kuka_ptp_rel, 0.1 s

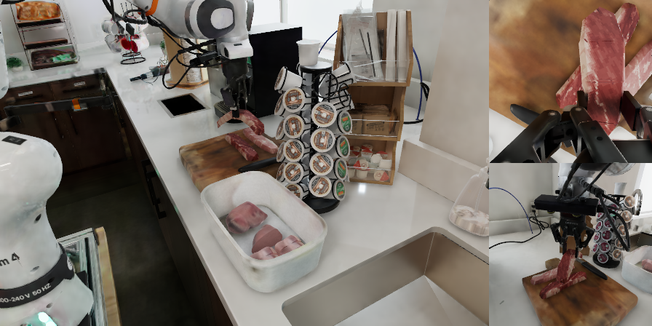R joints 56 21 -30 -104 11 122 76, 559 301 160, 0 0 -100, 82 57 0, 40. Camera 199 -550 512, 34 80 -50, 90 -43 -8

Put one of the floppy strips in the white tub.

PTP_REL {A1 -0.04, A2 -0.07, A3 0.02, A4 0.02, A5 0.01, A6 -0.04, A7 -0.04}
GRIP(0.0)
